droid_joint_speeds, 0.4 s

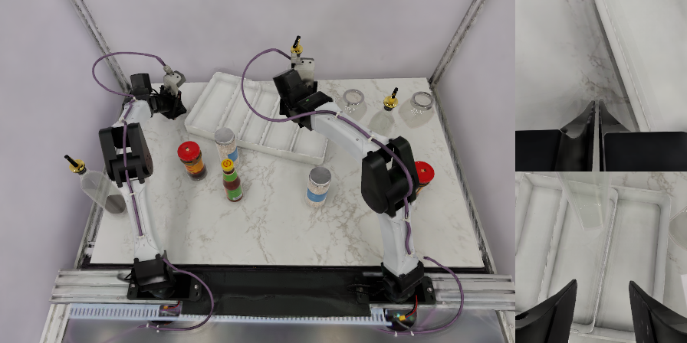R joints 33 121 106 -28 33 25, 504 -67 164, 81 -11 -58, -12 -99 2, 47. L joints 11 144 116 -20 39 35, 610 332 30, 63 -51 -58, -63 -78 1, 0. Camera -174 0 949, 49 6 -87, 2 -100 -5

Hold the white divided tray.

[0.00, 0.23, 0.15, -0.34, -0.06, 0.36, 0.46, 0.00, 0.00, 0.00, 0.00, 0.00, 0.00, 1.00]
